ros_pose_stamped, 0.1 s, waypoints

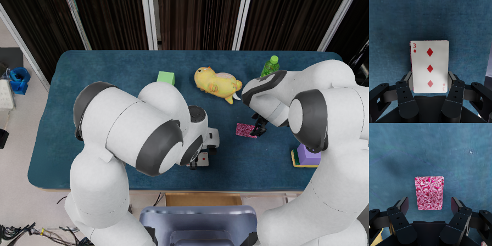R 473 -198 55, 4 27 -96, -99 17 0, 70. L 325 43 33, 0 -1 -100, -100 -6 1, 53. Camera -165 51 1151, 50 2 -87, 5 -100 0
right_pose: {position: {x: 0.4726, y: -0.1982, z: 0.0553}, orientation: {x: -0.639, y: 0.757, z: 0.091, w: 0.106}}
right_gripper: {position: 0.0698}
left_pose: {position: {x: 0.3247, y: 0.0426, z: 0.0325}, orientation: {x: 0.729, y: -0.684, z: 0.001, w: 0.004}}
left_gripper: {position: 0.0529}

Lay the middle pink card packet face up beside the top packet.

right_pose: {position: {x: 0.4737, y: -0.2006, z: 0.0486}, orientation: {x: -0.637, y: 0.759, z: 0.092, w: 0.105}}
right_gripper: {position: 0.0699}
left_pose: {position: {x: 0.3251, y: 0.0423, z: 0.0251}, orientation: {x: 0.729, y: -0.685, z: 0.001, w: 0.004}}
left_gripper: {position: 0.0398}
